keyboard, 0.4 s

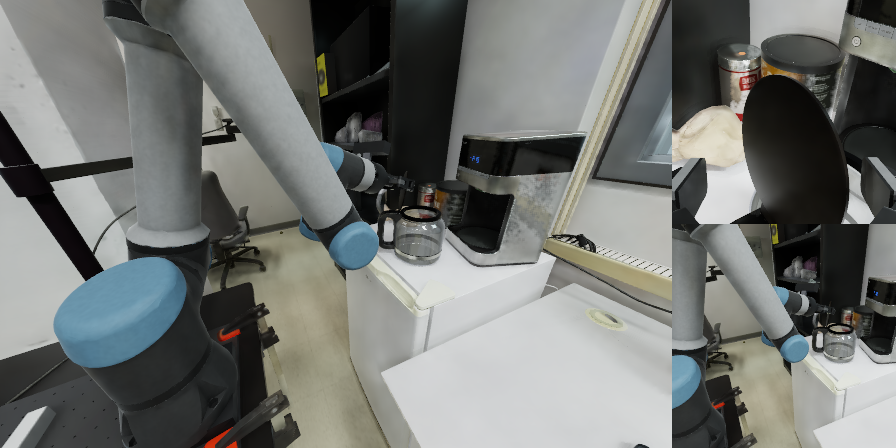R 162 170 601, 69 38 62, 69 -7 -72, 85. Camera 416, -3 42 91, 100 7 0

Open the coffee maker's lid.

> d1 r17 s1 x1
